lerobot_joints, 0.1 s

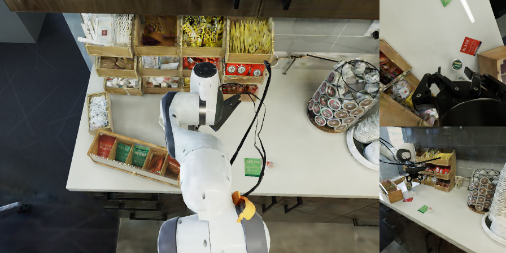R joints 34 24 -27 -98 11 120 -54, 647 118 104, 0 -2 -100, -85 53 -1, 76. Camera 126 120 1112, 45 4 -89, 10 -100 1
{"j1.pos": 34.3, "j2.pos": 23.9, "j3.pos": -27.1, "j4.pos": -98.0, "j5.pos": 10.6, "j6.pos": 120.2, "j7.pos": -54.3, "grip.pos": 86}

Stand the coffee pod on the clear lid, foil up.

{"j1.pos": 33.1, "j2.pos": 22.5, "j3.pos": -24.2, "j4.pos": -101.5, "j5.pos": 10.2, "j6.pos": 123.2, "j7.pos": -68.8, "grip.pos": 85}
